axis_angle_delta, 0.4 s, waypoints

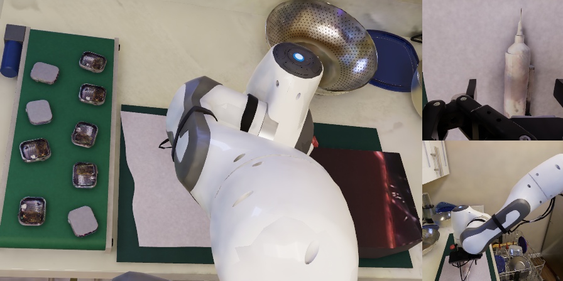R 549 -319 45, 1 -1 -100, 100 -6 1, 87. Camera 145 -9 859, 49 -30 -82, -16 -96 25

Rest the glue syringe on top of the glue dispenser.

position: 0.7 -0.4 -0.7; rotation: 0.42 0.23 0.88 1.7; gripper: 8.8
